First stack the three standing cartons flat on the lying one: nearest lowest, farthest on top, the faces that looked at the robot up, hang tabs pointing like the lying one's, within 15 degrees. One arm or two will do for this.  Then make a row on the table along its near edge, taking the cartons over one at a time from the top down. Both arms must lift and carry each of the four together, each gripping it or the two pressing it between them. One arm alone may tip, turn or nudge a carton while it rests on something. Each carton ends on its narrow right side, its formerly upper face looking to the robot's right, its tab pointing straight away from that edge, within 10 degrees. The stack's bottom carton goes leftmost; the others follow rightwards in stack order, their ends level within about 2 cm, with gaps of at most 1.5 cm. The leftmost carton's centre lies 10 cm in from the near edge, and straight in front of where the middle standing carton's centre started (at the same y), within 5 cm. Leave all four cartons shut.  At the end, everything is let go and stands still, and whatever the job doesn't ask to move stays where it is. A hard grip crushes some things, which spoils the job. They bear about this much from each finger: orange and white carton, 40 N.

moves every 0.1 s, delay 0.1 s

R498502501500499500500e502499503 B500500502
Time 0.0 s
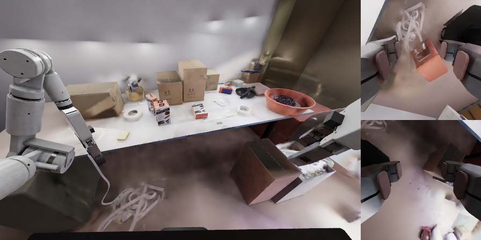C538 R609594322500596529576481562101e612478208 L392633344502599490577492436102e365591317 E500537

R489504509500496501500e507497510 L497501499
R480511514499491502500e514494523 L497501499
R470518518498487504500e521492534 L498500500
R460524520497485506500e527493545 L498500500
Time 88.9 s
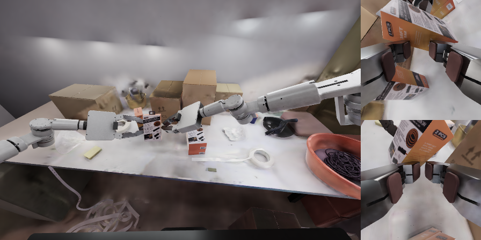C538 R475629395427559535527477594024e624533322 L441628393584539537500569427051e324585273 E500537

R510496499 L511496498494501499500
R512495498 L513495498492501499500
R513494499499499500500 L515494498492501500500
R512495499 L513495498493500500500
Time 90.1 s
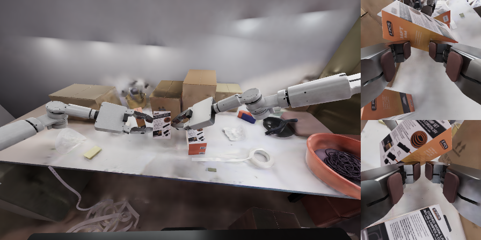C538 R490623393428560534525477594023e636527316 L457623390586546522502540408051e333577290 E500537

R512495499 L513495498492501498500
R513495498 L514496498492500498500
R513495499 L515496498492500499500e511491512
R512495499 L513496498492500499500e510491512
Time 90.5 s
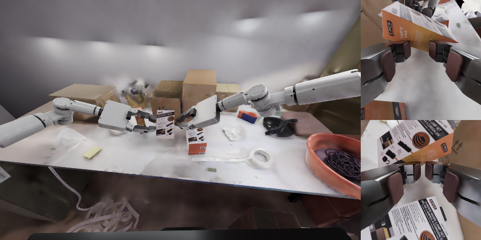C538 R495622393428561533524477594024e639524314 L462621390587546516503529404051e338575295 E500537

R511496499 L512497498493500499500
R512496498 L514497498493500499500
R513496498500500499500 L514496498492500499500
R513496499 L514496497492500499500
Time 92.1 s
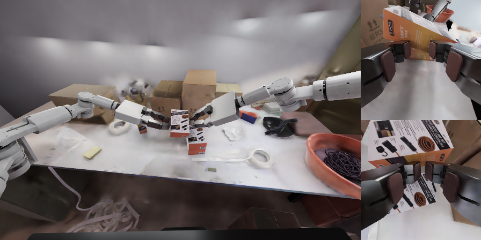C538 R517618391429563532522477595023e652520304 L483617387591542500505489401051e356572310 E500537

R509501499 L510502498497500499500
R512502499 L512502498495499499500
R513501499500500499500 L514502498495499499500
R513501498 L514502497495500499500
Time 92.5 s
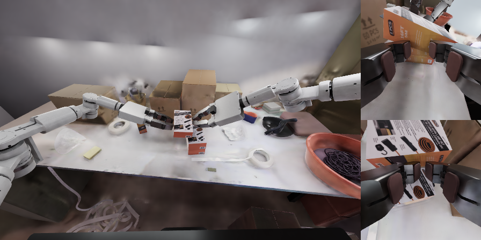C538 R521618391430564532522477595024e655520302 L488618386591541498505482402051e360573312 E500537

R513502498 L514503497495500499500
R514502498501500499500 L515503498495499499500
R513502499 L514502497495499499500
R510501499 L511502497496500499500
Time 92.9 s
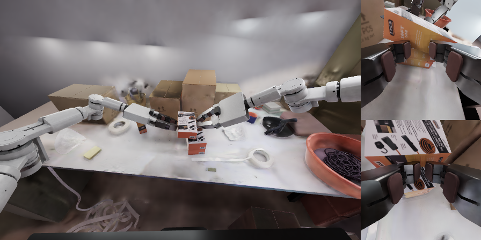C538 R527619390431564532522476595024e658520300 L494619385592539496506475403051e364575314 E500537

R510501499 L510503498497500500500
R509502499 L510503498497500500500
R508502499 L510502498497500499500
R508502499500500499500 L509502498
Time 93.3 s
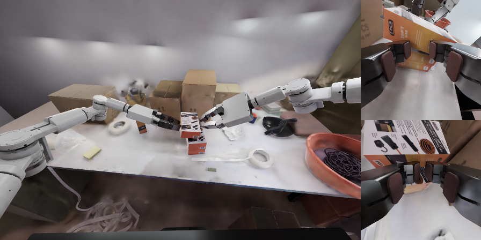C538 R531620390431564533522475594024e661520298 L498619385592538495506471405051e367576315 E500537

R507502498 L508503498498500500500
R506501499 L507502498
R506501499 L507502499498499500500
R505501499 L506502499
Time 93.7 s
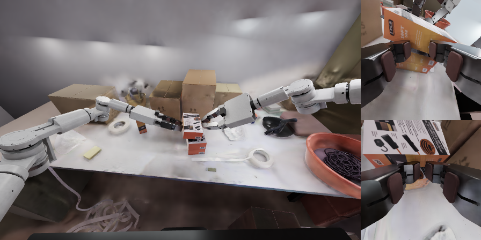C538 R534621390431565533521475594024e662520297 L501621384593537494507468405051e369577316 E500537

R504501499 L506501498498500499500
R504501499500501499500 L505501499
R503500499 L504502499
R503500499 L504501499499500500500
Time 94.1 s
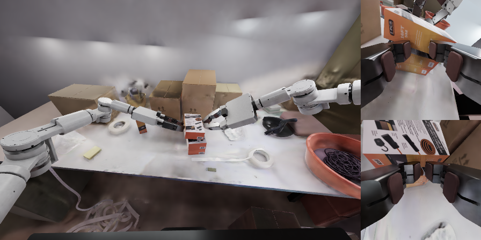C538 R536622390432566533522475594024e663520296 L503621384593537494507466406051e370578316 E500537

R503501499 L504501499
R502501499 L503501499
R502500499 L502500499499500500500
R502500499 L503501499
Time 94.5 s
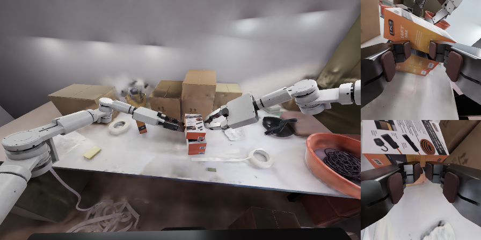C538 R538621390432566534522475594024e664520295 L504621384593536493507465407051e371578316 E500537

R502500499 L503501499
R501501499 L503501499499500500500
R501501499 L503501499
R502500499 L503501500
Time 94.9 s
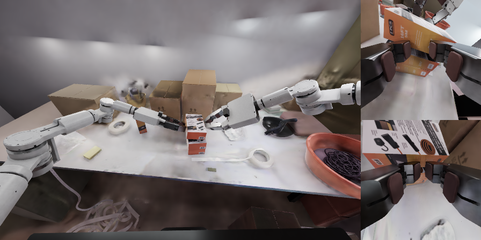C538 R539622390432566534522475594024e664520294 L506622384593536493507464407051e372578316 E500537

R502500499 L503500499499500500500
R501500500 L502500499
R501500499 L502501500
R502500499501500500500 L503501499499500500500
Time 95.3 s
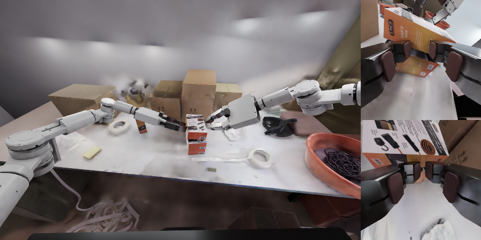C538 R539622390432566534522475594024e665521294 L506622384593536493507463407051e373578317 E500537

L503500499
hold
hold
hold
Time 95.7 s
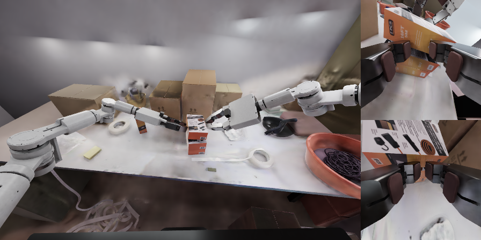C538 R540622389433565534522474594024e666521294 L507622384593536492507463407051e373579317 E500537

hold
R499502498 L500506498500499496500
R499505497 L501512496501498493500
R499506497 L500515494501498493500
R499505498 L500511495500499494500
R499505498 L501509498
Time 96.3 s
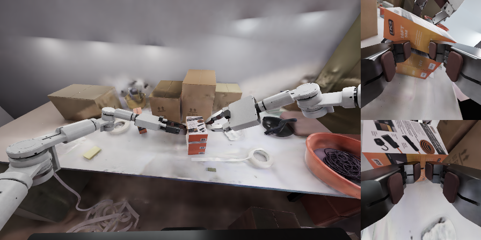C538 R540624389433565534522474594024e666522294 L507627383596528495506463407051e370586314 E500537

R499506499 L501508499
R499506499 L500506499
R499506499 L500505500
R503503499 L497503500
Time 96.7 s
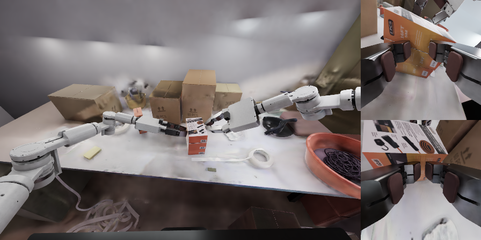C538 R540626389433565534522474594024e666523294 L507630382596527495506463407051e370589313 E500537

R506500499 L494501499
R507500500 L493500499
R505500501 L495500500
R504499500 L496500500
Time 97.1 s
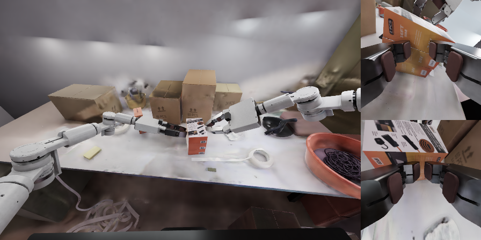C538 R541627388432565533522475594024e667524294 L507630381596526494505463407051e370589313 E500537

R505499500 L495499500
R505499500 L495498500
R504499500 L496498500
R503499501 L497499500
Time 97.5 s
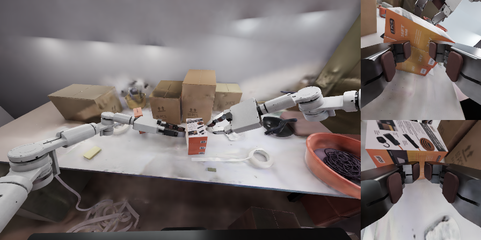C538 R542627387432565533522475594023e668524293 L505629381596526494505463407051e369589312 E500537

R503493501 L498494500
R503488500 L498488500
R502488500 L497489500
R501494500 L498495500
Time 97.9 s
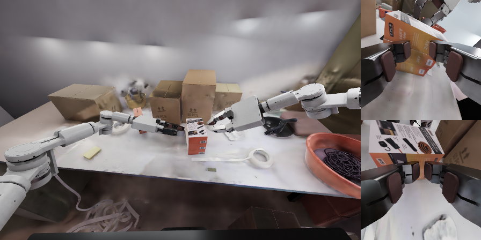C538 R543623387432565533522475594024e668523292 L504627381596526494504463407051e367588312 E500537

hold
hold
hold
hold
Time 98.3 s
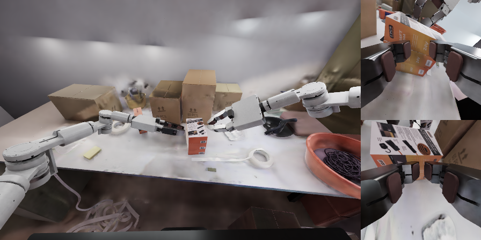C538 R543622387432565533522475594024e668522291 L503626381596526494504463407051e367588312 E500537

hold
hold
hold
hold
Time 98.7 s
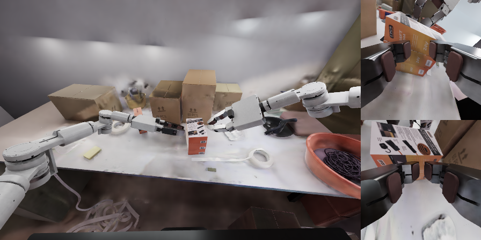C538 R543622387432565533522475594024e668522291 L503626381596526494504463407051e367588312 E500537

hold
hold
hold
hold
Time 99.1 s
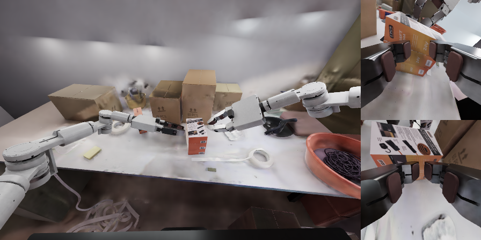C538 R543622387432565533522475594024e668522291 L503626381596526494504463407051e367588312 E500537

hold
hold
hold
hold
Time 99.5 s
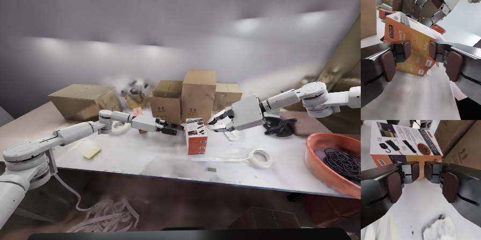C538 R543622387432565533522475594024e668522291 L503626381596526494504463407051e367588312 E500537

hold
hold
hold
hold
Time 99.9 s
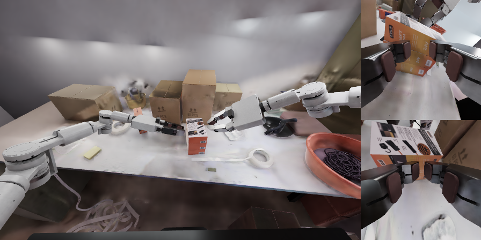C538 R543622387432565533522475594024e668522291 L503626381596526494504463407051e367588312 E500537

hold
hold
hold
hold
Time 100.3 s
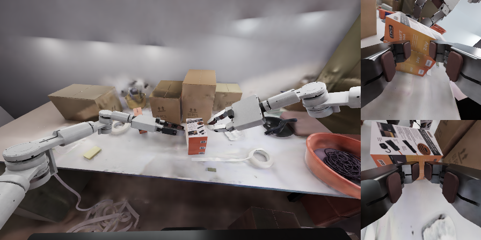C538 R543622387432565533522475594024e668522291 L503626381596526494504463407051e367588312 E500537

hold
hold
hold
hold
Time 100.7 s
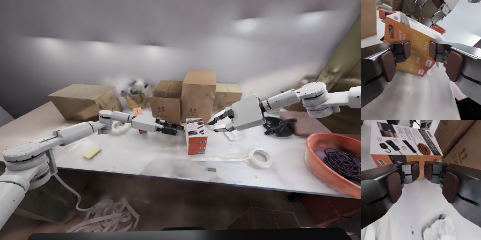C538 R543622387432565533522475594024e668522291 L503626381596526494504463407051e367588312 E500537

hold
hold
hold
hold
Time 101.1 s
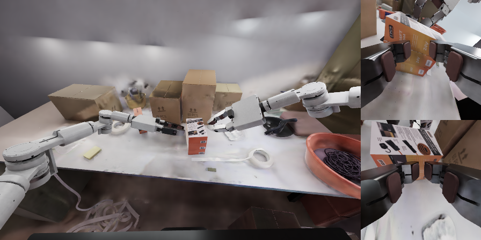C538 R543622387432565533522475594024e668522291 L503626381596526494504463407051e367588312 E500537

hold
hold
hold
hold
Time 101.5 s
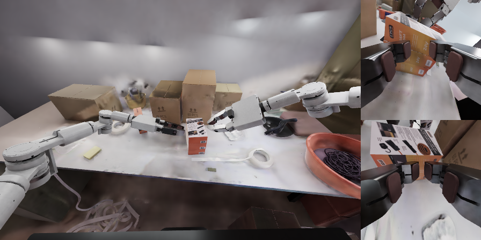C538 R543622387432565533522475594024e668522291 L503626381596526494504463407051e367588312 E500537

hold
hold
hold
hold
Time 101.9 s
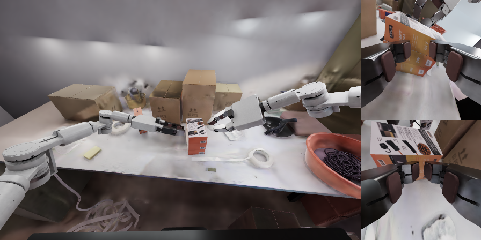C538 R543622387432565533522475594024e668522291 L503626381596526494504463407051e367588312 E500537

hold
hold
hold
hold
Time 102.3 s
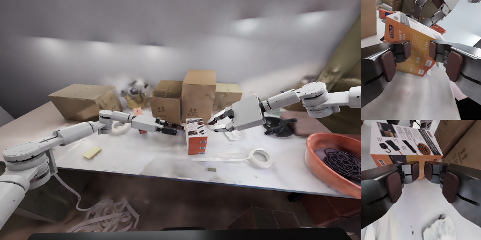C538 R543622387432565533522475594024e668522291 L503626381596526494504463407051e367588312 E500537

hold
hold
hold
hold
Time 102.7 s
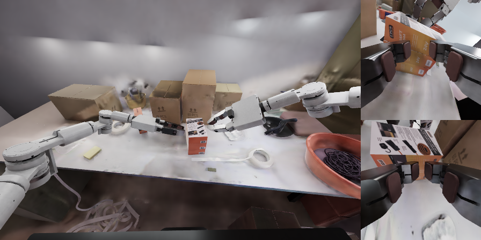C538 R543622387432565533522475594024e668522291 L503626381596526494504463407051e367588312 E500537

hold
hold
hold
hold
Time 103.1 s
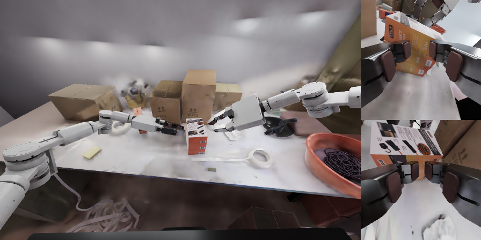C538 R543622387432565533522475594024e668522291 L503626381596526494504463407051e367588312 E500537

hold
hold
hold
hold
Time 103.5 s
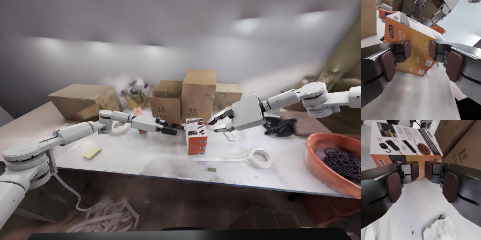C538 R543622387432565533522475594025e668522291 L503626381596526494504463407051e367588312 E500537

hold
hold
hold
hold
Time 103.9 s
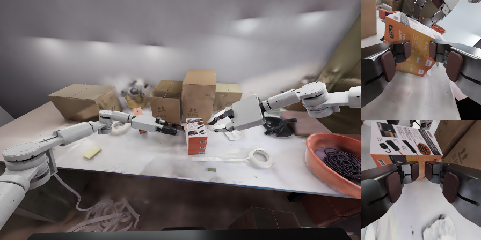C538 R543622387432565533522475594025e668522291 L503626381596526494504463407051e367588312 E500537

hold
hold
hold
hold
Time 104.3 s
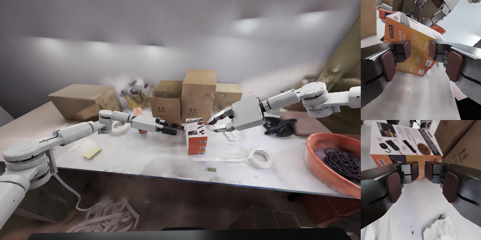C538 R543622387432565533522475594025e668522291 L503626381596526494504463407051e367588312 E500537

hold
hold
hold
hold
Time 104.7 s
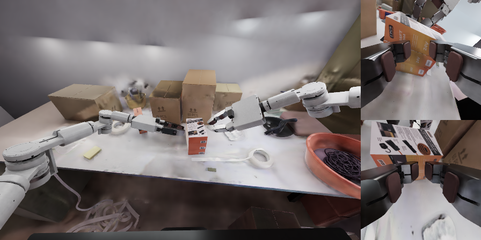C538 R543622387432565533522475594025e668522291 L503626381596526494504463407051e367588312 E500537

hold
hold
hold
R499495498498500500500 L495498499503501501500
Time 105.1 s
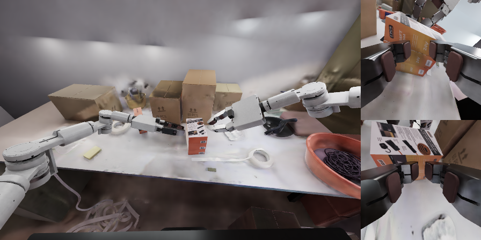C538 R543622387432565533522475594025e668522291 L503626381596526494504463407051e366587312 E500537

R498489496496501501500 L490497499505501502500
R497487497496502501500 L489497500505501502500
R497487497496502501500 L488497500506502502500
R498489497497501501500 L491497500504502502500
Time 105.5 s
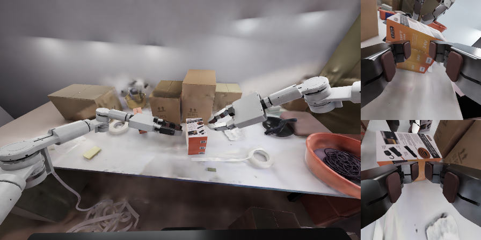C538 R543618386432566531524480595025e667519290 L500625380596529494504469405051e364585311 E500537

R495491496497502501500 L490497500504501502500
R491492496496503501500 L488497499506502502500
R489492495496502501500 L487496499506502502500
R490492495497502501500 L487496500506501502500
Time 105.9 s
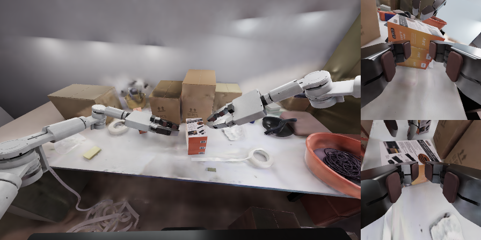C538 R541614385432567530528486595025e664515290 L495624380594532494502476403051e361582311 E500537

R490492495497503501500 L488496500506502502500
R489494495497503501500 L489497500505502502496
R487496495497502501500 L489497500505501502500
R487498495497502501500 L488497499505501502500
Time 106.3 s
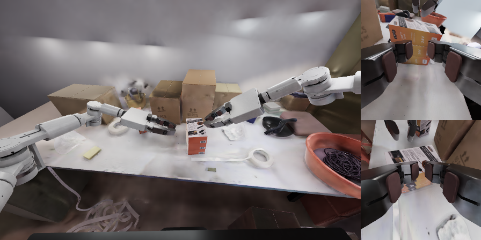C538 R536612383432567529532491594025e661512290 L490622379593536494500484401042e358579310 E500537

R487498495497503501500 L488497498505502502505
R487497495497503501500 L489497500506502501500
R487497495498503501500 L489497500506502501500
R489498496 L491497499504501502500
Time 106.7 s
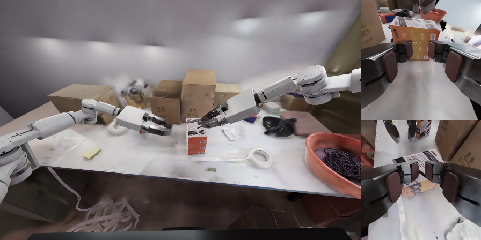C538 R531611381432567529536496593025e658509291 L485622379592539495498492400046e355577309 E500537

R489500495498502501500 L492497500504501502500
R487500495497503501500 L491497499504502501500
R486500495497502501500 L490497500505502501500
R486500495498502501500 L490497500505501502500
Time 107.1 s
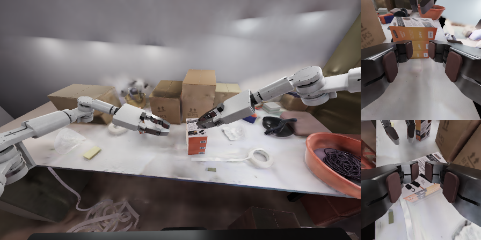C538 R526610379432567530540500592025e655507291 L482620378591541495495498400047e353575308 E500537

R487500496498503501500 L490497499504501502500
R486500495497503500500 L489497499505502501500
R486501495497502500500 L489497500505502501500
R491500496 L493498500503501501500
